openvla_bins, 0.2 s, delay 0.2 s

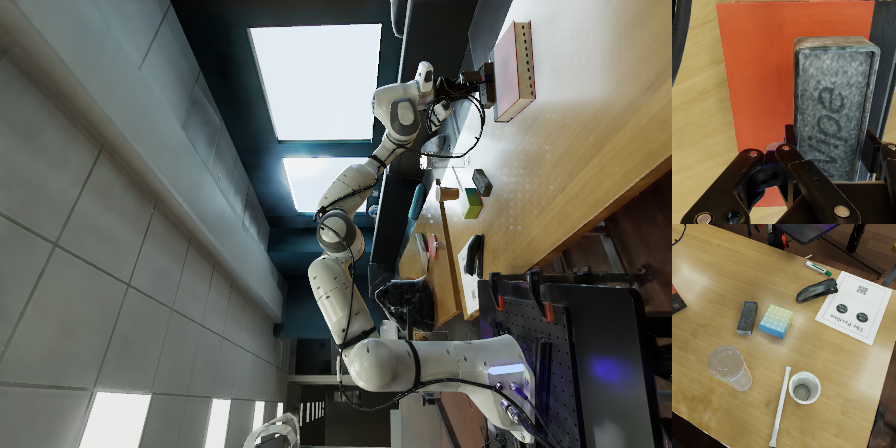R 451 -426 986, 99 -17 -1, 3 9 100, 50. Camera 514, -100 1 4

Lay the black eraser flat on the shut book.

130 127 127 127 128 129 28
